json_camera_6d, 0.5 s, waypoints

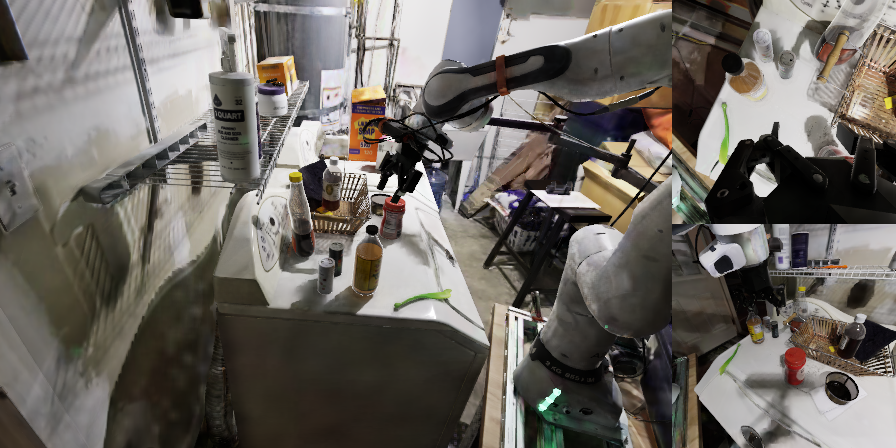R 135 -77 919, -40 84 36, -37 -51 78, 72. Camera 621, 6 -85 -53
{"arm": {"position": [0.135, -0.077, 0.919], "rotation": [-0.839, -0.182, -0.513, -0.366, -0.509, 0.779], "gripper": 0.072}}

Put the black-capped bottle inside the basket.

{"arm": {"position": [0.114, -0.034, 0.804], "rotation": [-0.783, -0.185, -0.594, -0.447, -0.495, 0.745], "gripper": 0.061}}
